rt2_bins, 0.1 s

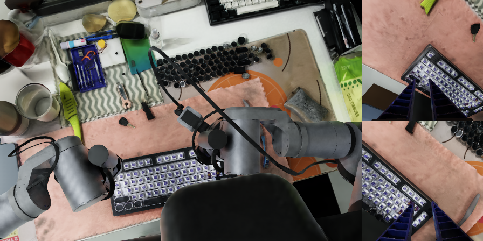R 253 -67 87, 17 17 -97, 69 -72 -1, 34. L 200 189 106, 0 0 -100, 67 -75 0, 27. Camera 147 22 1113, 16 -3 -99, -18 -98 0

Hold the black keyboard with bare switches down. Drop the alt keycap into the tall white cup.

0 122 134 124 129 128 135 174 120 121 122 128 128 137 192
